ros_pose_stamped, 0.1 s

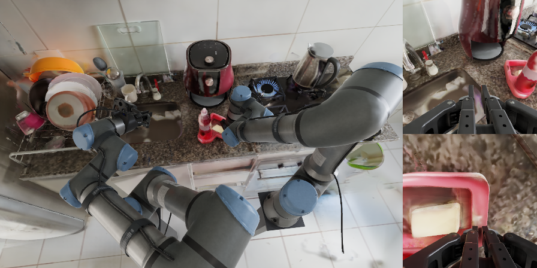R 389 -141 25, -6 8 -99, -70 -71 -1, 6. L 401 231 261, 67 -47 -57, -58 -81 -1, 13. Camera -148 41 968, 51 -3 -86, -10 -99 -2
right_pose: {position: {x: 0.3892, y: -0.1408, z: 0.0254}, orientation: {x: -0.924, y: 0.378, z: 0.045, w: 0.026}}
right_gripper: {position: 0.0063}
left_pose: {position: {x: 0.4006, y: 0.2307, z: 0.2607}, orientation: {x: 0.844, y: -0.271, z: 0.442, w: 0.138}}
left_gripper: {position: 0.0129}

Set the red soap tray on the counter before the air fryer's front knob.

right_pose: {position: {x: 0.3881, y: -0.1419, z: 0.0209}, orientation: {x: -0.925, y: 0.377, z: 0.045, w: 0.023}}
right_gripper: {position: 0.0001}
left_pose: {position: {x: 0.4008, y: 0.2307, z: 0.2609}, orientation: {x: 0.844, y: -0.271, z: 0.441, w: 0.138}}
left_gripper: {position: 0.0125}
